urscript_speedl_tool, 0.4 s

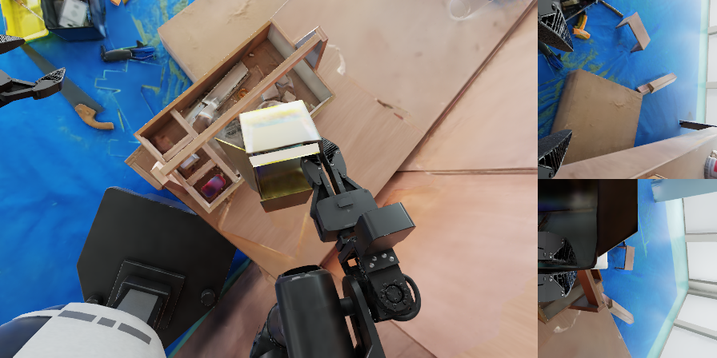R 162 464 59, -17 52 84, 96 -10 25, 4. L -351 724 268, 47 59 66, 81 0 -58, 92. Camera 859, 19 98 -1, 98 -19 0

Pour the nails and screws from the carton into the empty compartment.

speedl(in_tool([0.077, -0.065, 0.069, -0.02, 0.10, -0.22]), a=5) # right
rq_move(254) # right
speedl(in_tool([0.000, 0.000, 0.000, 0.00, 0.00, 0.00]), a=5) # left
rq_move(0) # left
